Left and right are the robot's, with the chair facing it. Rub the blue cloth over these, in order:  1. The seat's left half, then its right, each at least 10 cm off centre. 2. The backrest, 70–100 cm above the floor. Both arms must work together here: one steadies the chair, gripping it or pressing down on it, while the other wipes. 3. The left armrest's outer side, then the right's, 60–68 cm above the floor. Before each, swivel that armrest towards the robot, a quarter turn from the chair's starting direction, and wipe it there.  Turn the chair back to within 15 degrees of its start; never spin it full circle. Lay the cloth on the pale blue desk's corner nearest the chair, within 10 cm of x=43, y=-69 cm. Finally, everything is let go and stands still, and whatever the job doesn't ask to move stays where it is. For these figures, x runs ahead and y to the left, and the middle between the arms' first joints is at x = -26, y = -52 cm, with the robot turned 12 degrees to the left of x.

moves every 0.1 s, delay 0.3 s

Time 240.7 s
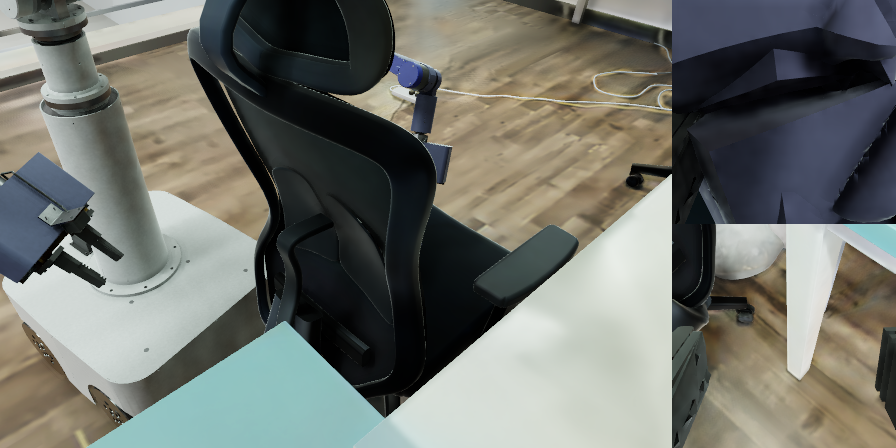C540 R424626369571570490486499401041e313552316 L539694491490587453407508536037e481621583

L491470512483474499490e449493539
L491460514482475499490e450488539
L491453517481478500490e453484537
L492449517481481500490e457482533
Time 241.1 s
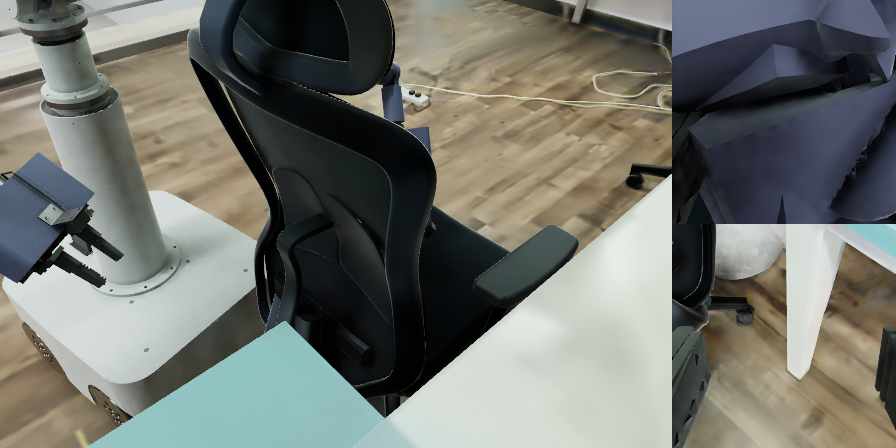C540 R424626369571570490486499401041e313552316 L536686493516575436401515493037e461621598

L493451517483484500490e463481528
L493456516485488500490e471482523
L495466512489491501490e479485517
L497481508494495501490e488491510
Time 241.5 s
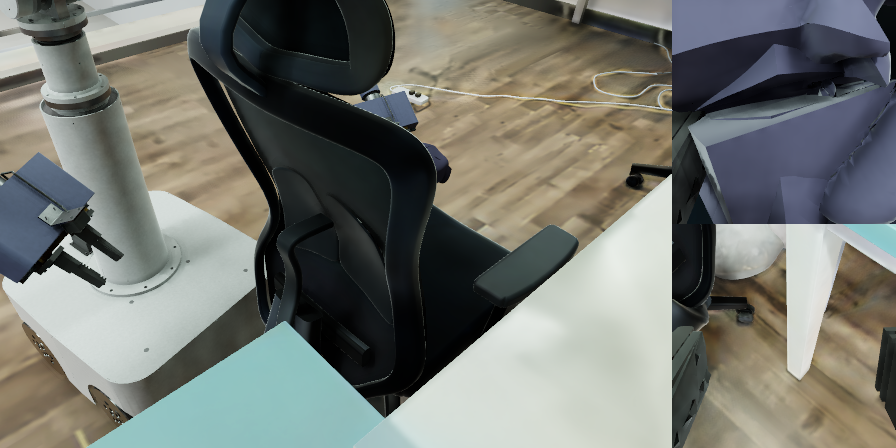C540 R424626369571570490486499401041e313552316 L534665499539555426410508458036e442615612

L498493503e495496504
hold
hold
hold
